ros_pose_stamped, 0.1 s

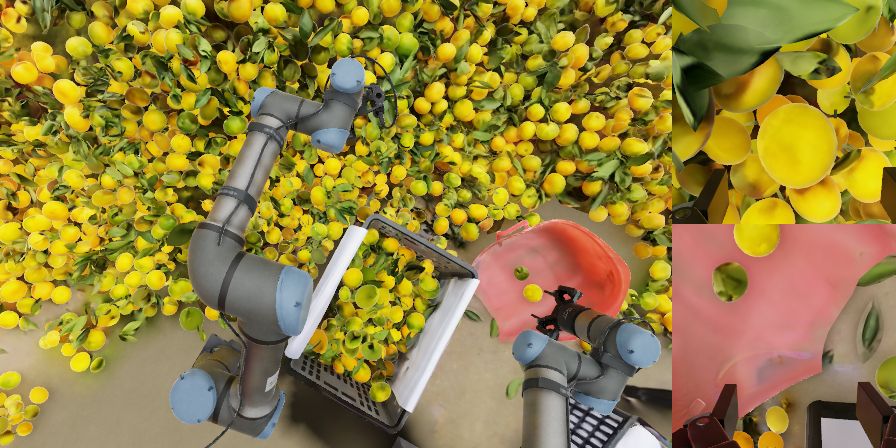R 621 -371 263, 9 17 -98, -100 -1 -10, 69. L 799 354 262, 0 0 -100, -74 -67 0, 82. Camera 443 172 1344, 9 6 -99, 49 -87 -1
right_pose: {position: {x: 0.6211, y: -0.3709, z: 0.2627}, orientation: {x: -0.711, y: 0.697, z: 0.026, w: 0.094}}
right_gripper: {position: 0.0688}
left_pose: {position: {x: 0.7987, y: 0.3536, z: 0.2619}, orientation: {x: 0.913, y: -0.407, z: -0.001, w: 0.001}}
left_gripper: {position: 0.0823}

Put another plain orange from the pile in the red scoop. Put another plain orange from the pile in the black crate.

right_pose: {position: {x: 0.6212, y: -0.3711, z: 0.2629}, orientation: {x: -0.711, y: 0.697, z: 0.027, w: 0.093}}
right_gripper: {position: 0.0689}
left_pose: {position: {x: 0.7989, y: 0.3537, z: 0.2511}, orientation: {x: 0.971, y: -0.237, z: -0.001, w: 0.001}}
left_gripper: {position: 0.0817}
